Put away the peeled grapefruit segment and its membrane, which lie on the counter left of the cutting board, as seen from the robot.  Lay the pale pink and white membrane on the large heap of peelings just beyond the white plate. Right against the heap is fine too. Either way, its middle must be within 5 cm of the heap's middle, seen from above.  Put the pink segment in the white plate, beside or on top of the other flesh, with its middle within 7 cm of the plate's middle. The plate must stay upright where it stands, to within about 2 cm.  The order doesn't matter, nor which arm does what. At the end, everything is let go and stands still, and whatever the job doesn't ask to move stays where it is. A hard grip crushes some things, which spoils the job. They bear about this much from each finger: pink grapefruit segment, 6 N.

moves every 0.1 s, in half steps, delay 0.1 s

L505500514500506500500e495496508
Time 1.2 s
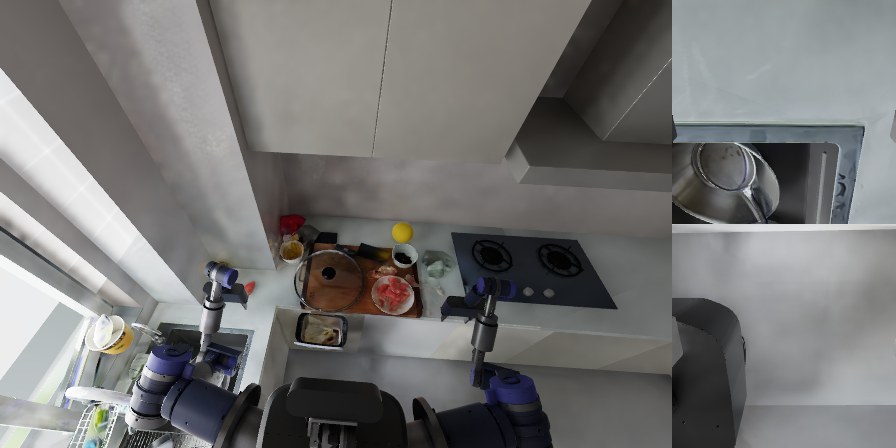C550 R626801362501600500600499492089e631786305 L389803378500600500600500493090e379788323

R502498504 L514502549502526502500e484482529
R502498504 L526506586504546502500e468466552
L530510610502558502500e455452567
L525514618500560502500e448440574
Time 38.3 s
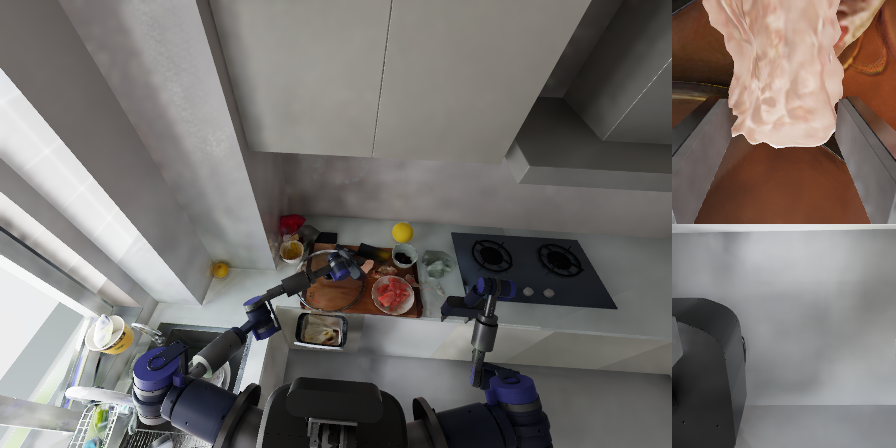C550 R626801362501600500600499492089e631786305 L534809428545584530554501416043e426752356

L528506504504508496500
L528504502504508496500
L526504502502506496500
L518502501e504486506
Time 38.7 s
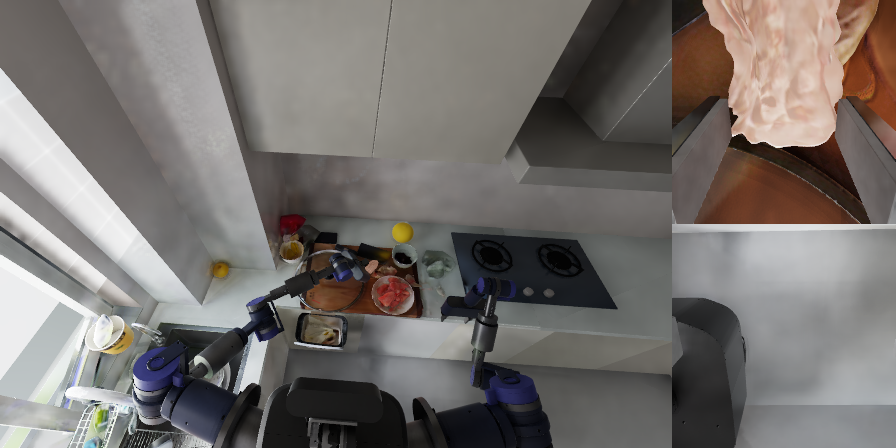C550 R626801362501600500600499492089e631786305 L540811428549582530550503413043e429751355

L516502501502504498500e501486508
L516502505504504498500
L516504505502504496500
L516502501
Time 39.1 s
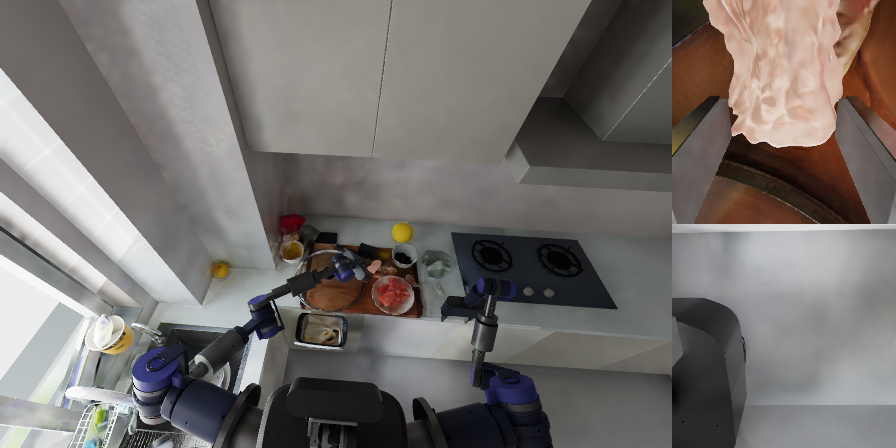C550 R626801362501600500600499492089e631786305 L543811429551580530547503412043e431749355

L514502501502502498500
L514502501502504498500
L512502503502504498500
L512500501e502488506
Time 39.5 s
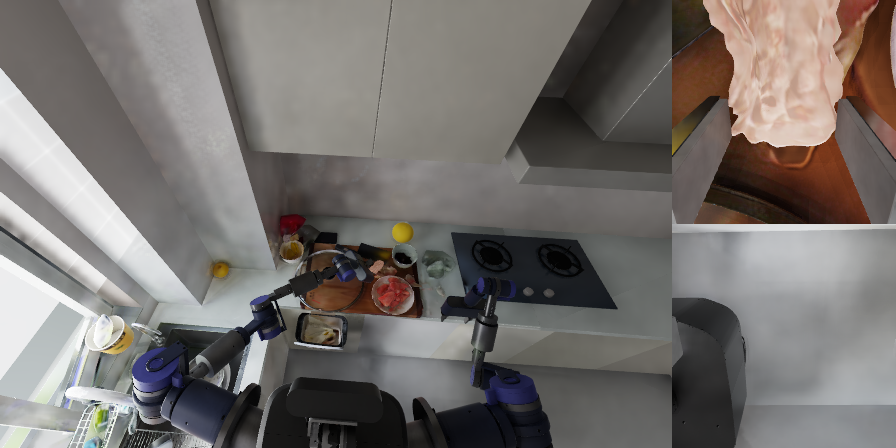C550 R626801362501600500600499492089e631786305 L546812429553579530545504411043e433748355

L510502501502502498500e499488508
L508502503
L508502503
L508500501500502498500
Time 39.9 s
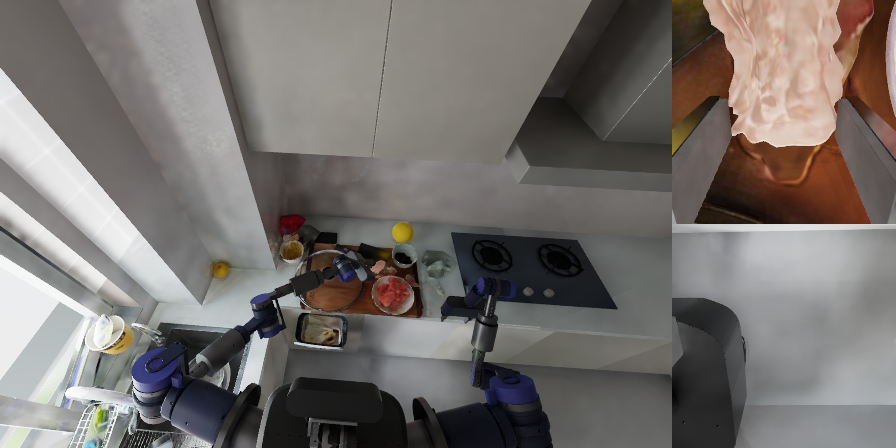C550 R626801362501600500600499492089e631786305 L548812430554578530544504410043e433746355

L508500501
L506500500
L506500500502502498500
L506500500e495490508
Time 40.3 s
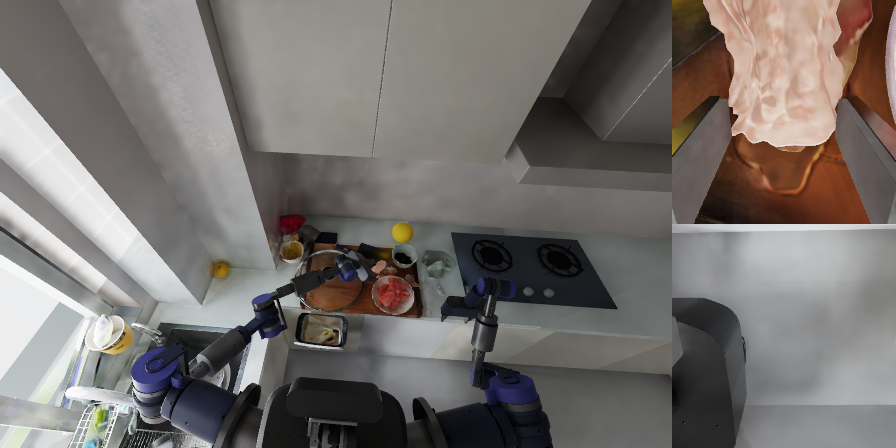C550 R626801362501600500600499492089e631786305 L550812430555578530543504410043e435746355

L504502500e499488508
L502502502
hold
L504500500
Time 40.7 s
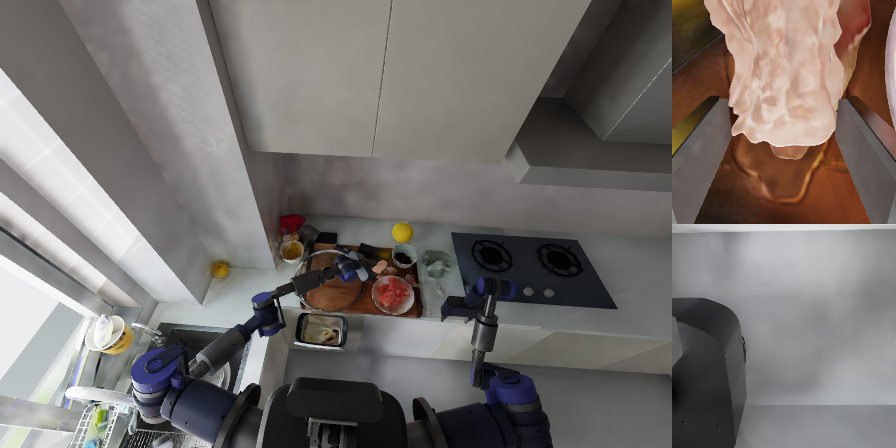C550 R626801362501600500600499492089e631786305 L550813430556577530543504410043e434744356

L504502500
L504504500
L504504500
L504502500e502488506
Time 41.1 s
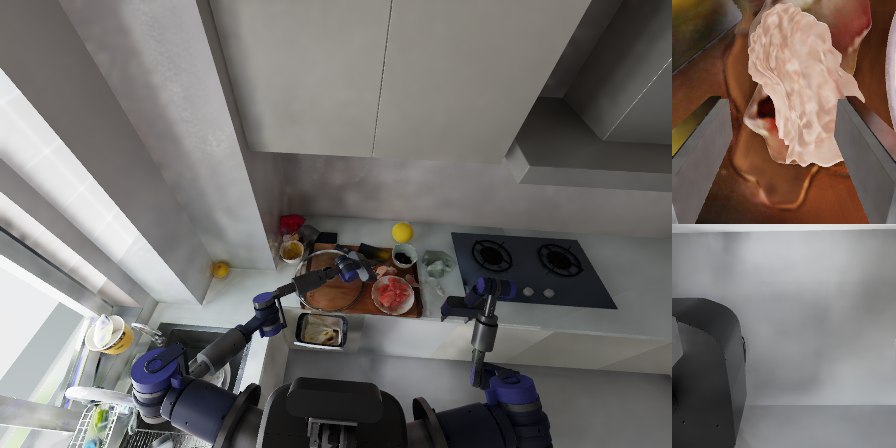C550 R626801362501600500600499492089e631786305 L551813430556577530543504410043e436744356

L504502500e499488508
L500500500
L500500500
hold
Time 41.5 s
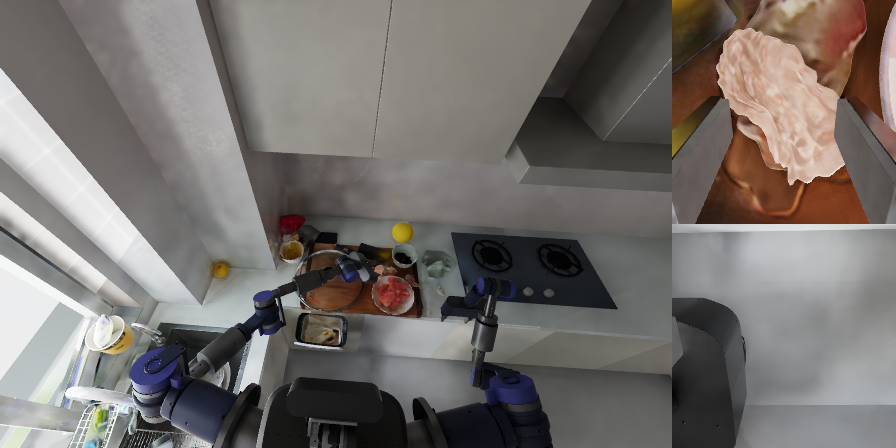C550 R626801362501600500600499492089e631786305 L552813430556577530543504410043e436742356

hold
hold
hold
L496488500500500500506
L494478498500500500506
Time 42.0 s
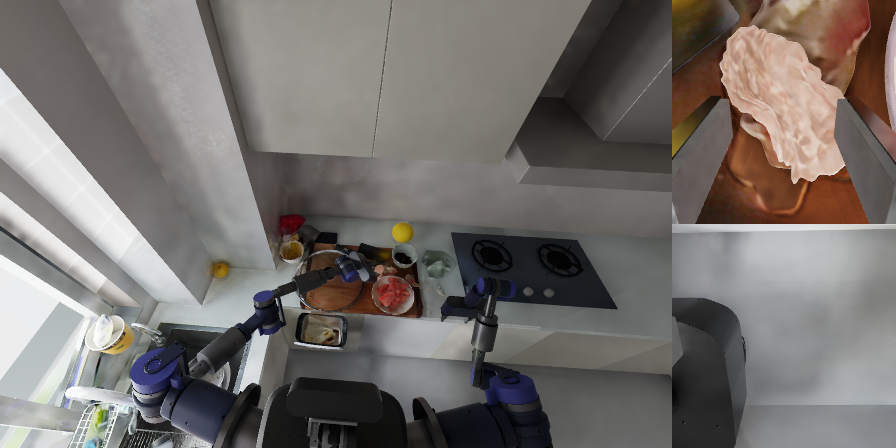C550 R626801362501600500600499492089e631786305 L552813430556577530543504410044e436742356

L492474497
L492472497
L492478499
L490478499500500500523
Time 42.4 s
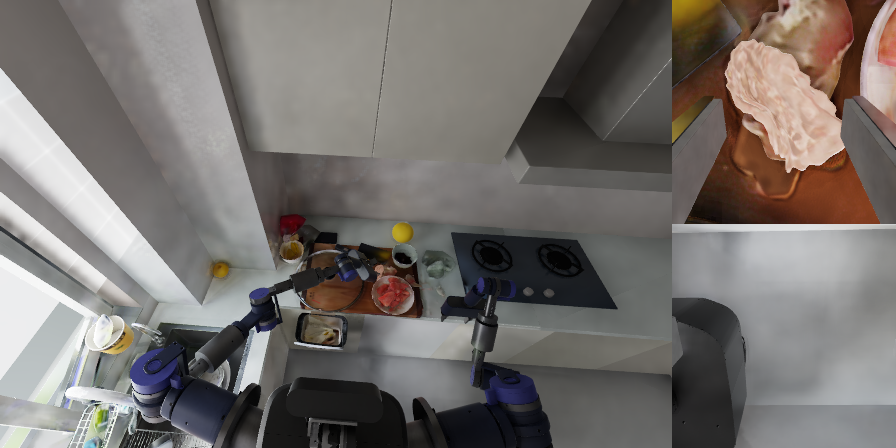C550 R626801362501600500600499492089e631786305 L550808429556577530542504410048e432742359

L490476497500500500523
L488474497500500500507
L490474497
L490474497
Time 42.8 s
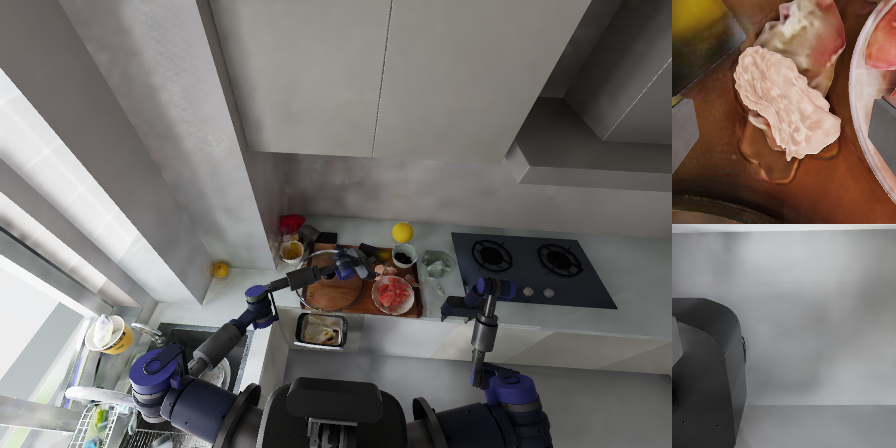C550 R626801362501600500600499492089e631786305 L549803428556577530542504409071e428741361

L490474497
L488474497e479486515
L488474497e481486515
L492484501
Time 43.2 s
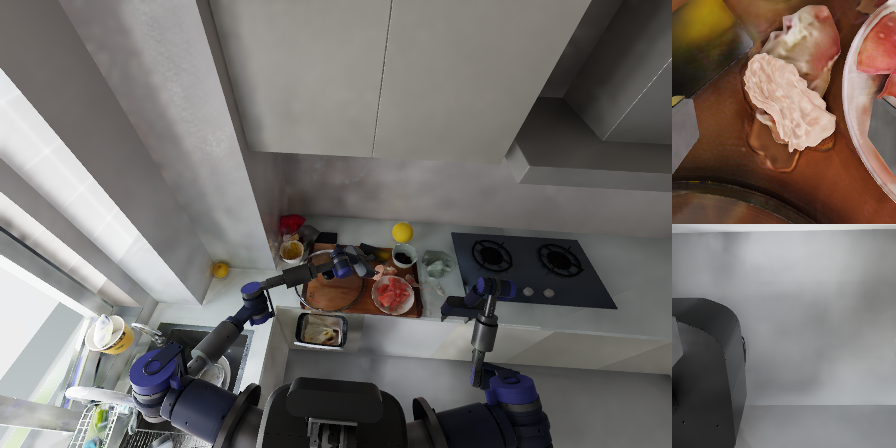C550 R626801362501600500600499492089e631786305 L546797427556577530542504409071e424739363

L498496502
hold
hold
hold
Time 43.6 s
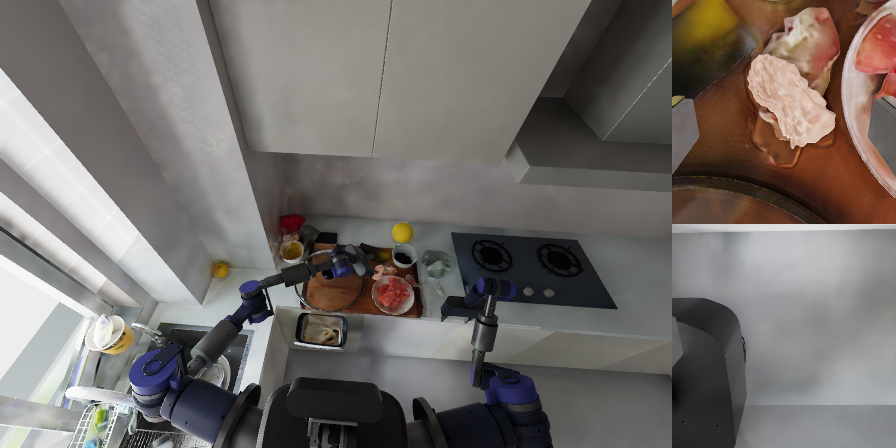C550 R626801362501600500600499492089e631786305 L546796427556577530542504409071e423739364

hold
hold
hold
hold
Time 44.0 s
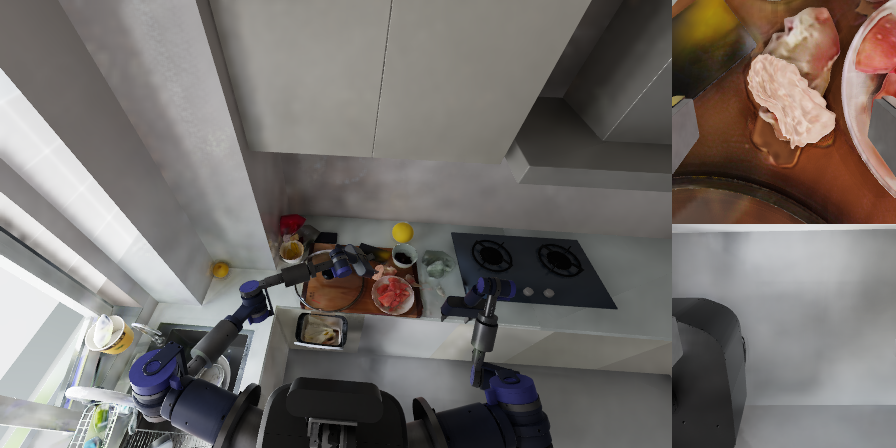C550 R626801362501600500600499492089e631786305 L546796427556577530542504409071e423739364

hold
hold
hold
hold
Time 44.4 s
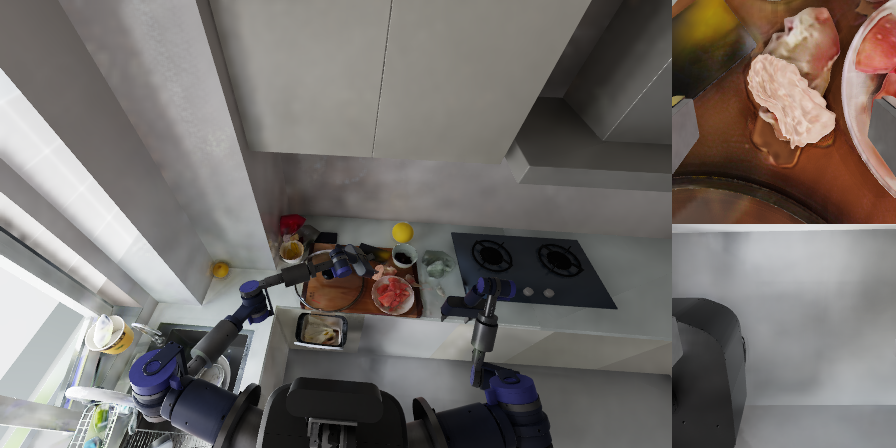C550 R626801362501600500600499492089e631786305 L546796427556577530542504409071e423739364

hold
hold
hold
hold
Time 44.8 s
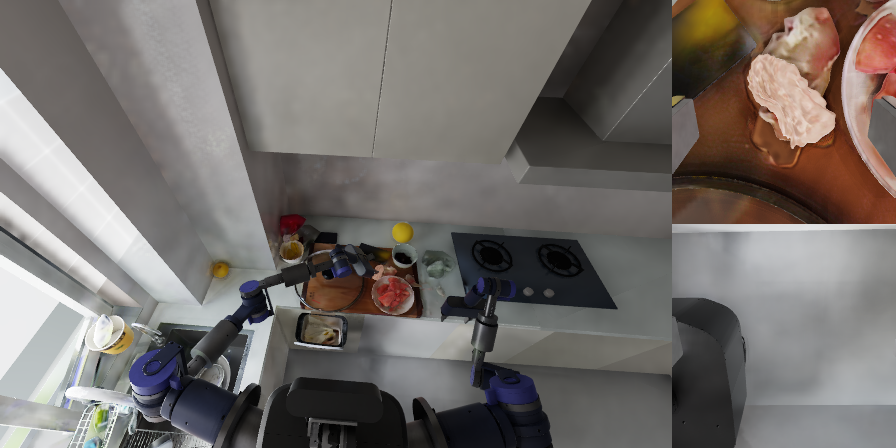C550 R626801362501600500600499492089e631786305 L546796427556577530542504409071e423739364

done
